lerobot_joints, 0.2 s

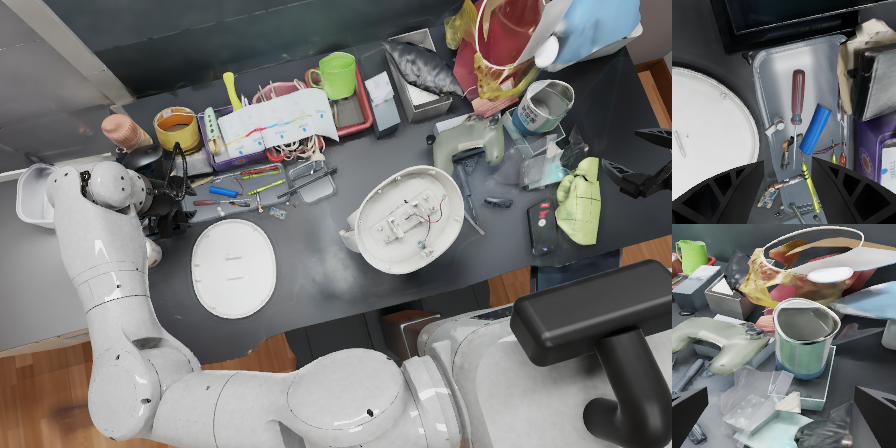R joints 4 50 -30 -122 51 8 35, 256 -402 229, 74 33 -58, 40 -92 -2, 89. L joints 59 -28 -58 -67 -172 20 80, 405 433 120, 7 -29 -95, 98 -16 12, 40. Camera 123 194 1009, 18 -5 -98, -26 -97 0
{"right_j1.pos": 4.1, "right_j2.pos": 50.5, "right_j3.pos": -30.3, "right_j4.pos": -121.9, "right_j5.pos": 50.5, "right_j6.pos": 8.3, "right_j7.pos": 34.6, "right_grip.pos": 100, "left_j1.pos": 59.4, "left_j2.pos": -27.6, "left_j3.pos": -57.9, "left_j4.pos": -67.5, "left_j5.pos": -172.2, "left_j6.pos": 19.6, "left_j7.pos": 79.8, "left_grip.pos": 45}

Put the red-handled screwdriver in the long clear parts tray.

{"right_j1.pos": 4.1, "right_j2.pos": 50.5, "right_j3.pos": -30.3, "right_j4.pos": -121.9, "right_j5.pos": 50.5, "right_j6.pos": 8.3, "right_j7.pos": 34.6, "right_grip.pos": 99, "left_j1.pos": 63.2, "left_j2.pos": -21.4, "left_j3.pos": -60.1, "left_j4.pos": -75.1, "left_j5.pos": -176.6, "left_j6.pos": 16.9, "left_j7.pos": 81.0, "left_grip.pos": 52}
